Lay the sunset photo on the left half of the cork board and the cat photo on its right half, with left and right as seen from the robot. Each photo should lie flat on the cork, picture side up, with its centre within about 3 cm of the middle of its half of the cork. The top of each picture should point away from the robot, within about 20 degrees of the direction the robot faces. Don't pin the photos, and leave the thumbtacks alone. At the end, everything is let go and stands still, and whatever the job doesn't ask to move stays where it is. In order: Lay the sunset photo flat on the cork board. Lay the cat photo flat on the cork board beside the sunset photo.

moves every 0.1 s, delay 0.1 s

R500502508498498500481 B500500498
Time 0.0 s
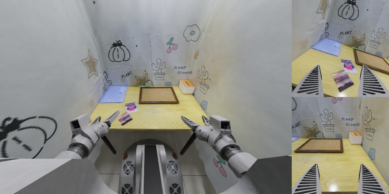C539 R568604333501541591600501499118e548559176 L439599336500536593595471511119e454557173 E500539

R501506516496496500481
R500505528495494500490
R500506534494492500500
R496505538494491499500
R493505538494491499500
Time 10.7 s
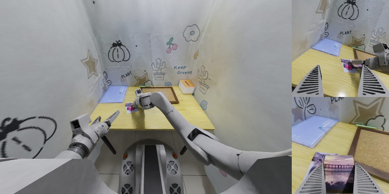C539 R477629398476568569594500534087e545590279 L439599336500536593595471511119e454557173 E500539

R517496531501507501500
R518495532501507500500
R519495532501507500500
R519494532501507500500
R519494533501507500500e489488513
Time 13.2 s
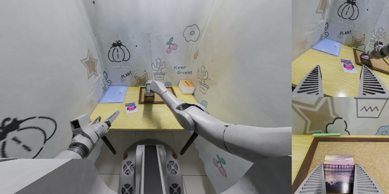C539 R506634440502568573600500498087e535570301 L439599336500536593595471511119e454557173 E500539

R500496503
R500496503
R500496503
R500496503
R500497502
R500498501
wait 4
R500499500501500500514
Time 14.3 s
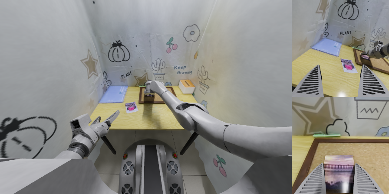C539 R506633441502568574600500498087e535570301 L439599336500536593595471511119e454557173 E500539

R500499500501500500513
R500501499500500500509
R500502498
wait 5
R499492498500500500509
R497485496499500500509
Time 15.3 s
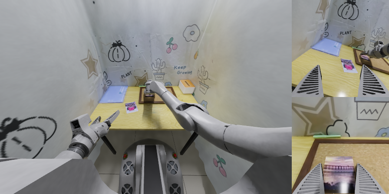C539 R506632441502567575600499498101e535571300 L439599336500536593595471511119e454557173 E500539

R490486486499498500505
R482489477499496501500
R478497471498495501500
R480501471498495500500
R479502471498495500500
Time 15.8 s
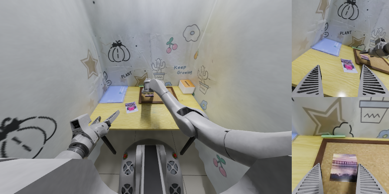C539 R499627431498568573600499504105e535575296 L439599336500536593595471511119e454557173 E500539

R477502470498495500500
R477501470498495500500
R476501469498495501500
R477501470498495501500
R477501470497495500500
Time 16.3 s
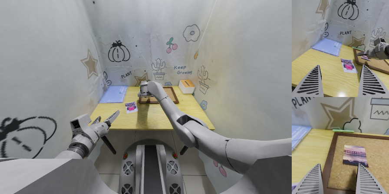C539 R488627417492570571599500512105e533580288 L439599336500536593595471511119e454557173 E500539

R477500470498495500500
R476499470498495500500
R477501470498495500500
R476500470498495500500
R477500470498495500500
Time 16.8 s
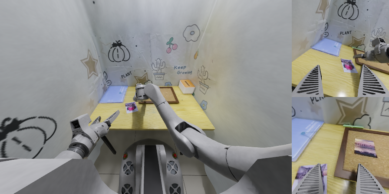C539 R478626404487572568598499520105e530583281 L439599336500536593595471511119e454557173 E500539

R477499470498494500500
R477499470498494500500e487502481
R477500470498495500500e486501481
R475503473498495501500
R480505479499496500500
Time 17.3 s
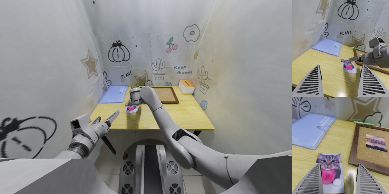C539 R467626390481574565596499528105e526584275 L439599336500536593595471511119e454557173 E500539

R484505485499497500500
R489507495
R493509502
R496507506
R497504507
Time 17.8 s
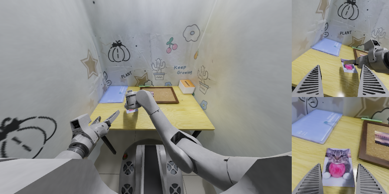C539 R462631387480575563595500531105e525584273 L439599336500536593595471511119e454557173 E500539

R497503506
R498502506
R499502506
R499501506
R499501506
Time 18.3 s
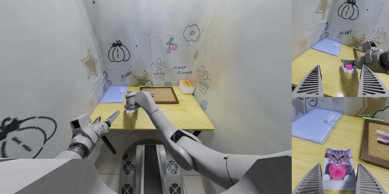C539 R461633388480575563595500531105e526584274 L439599336500536593595471511119e454557173 E500539

R499501506
R499500504
R500498503
R500497502
R500497502
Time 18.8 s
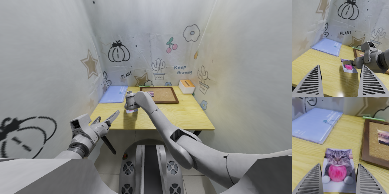C539 R461634389480575564595499531105e526584275 L439599336500536593595471511119e454557173 E500539

R500497502
R500498502
R500498502
R500498502
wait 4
R498505505
R495509510
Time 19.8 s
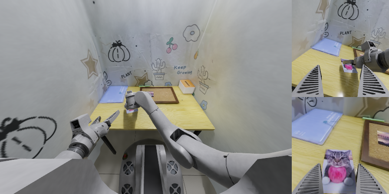C539 R461634391479574564595500531105e526584276 L439599336500536593595471511119e454557173 E500539

R496509509
R498507506
R499506503
R500505501
R500503500
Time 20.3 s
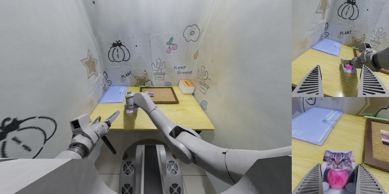C539 R460638393480574564595500531105e526583278 L439599336500536593595471511119e454557173 E500539

R500503499
R500502499e505501504
R500502499e505501504
R502501501499500500495
R501501500499499500495
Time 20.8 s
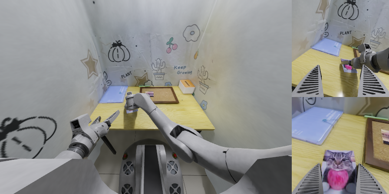C539 R459638393479574564595500531104e528583278 L439599336500536593595471511119e454557173 E500539

R501501499499500500495
R500501498499500500495
R500501498500500500495
R499500498
R499501498500499500495
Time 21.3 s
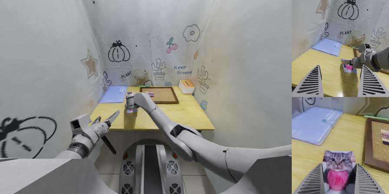C539 R460638394479574564595500531095e528583279 L439599336500536593595471511119e454557173 E500539

R499501498500499500495
R499501499500500500495
hold
hold
R500501499
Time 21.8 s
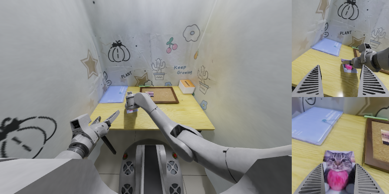C539 R460638394479574564595500531091e528583279 L439599336500536593595471511119e454557173 E500539

R500499499500500500495
R500496499500500500509
R500490499
R500483501
R500481501
R500481502
